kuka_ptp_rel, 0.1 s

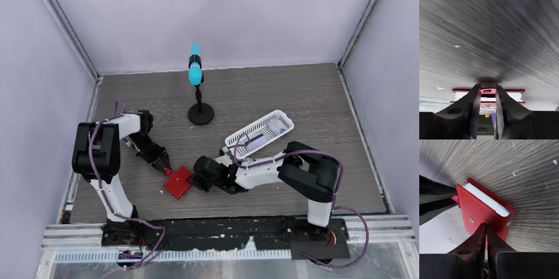R joints 66 105 51 7 14 102, 184 110 31, 48 51 -71, -45 -55 -70, 0. L joints -6 106 60 -55 15 -53, 233 209 14, -22 -24 -94, 75 -66 -1, 19. Camera -196 -2 953, 51 4 -86, -1 -100 -5

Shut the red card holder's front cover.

R: PTP_REL {A1 -0.09, A2 0.07, A3 0.06, A4 0.02, A5 -0.06, A6 -0.07}
L: GRIP(15.5)
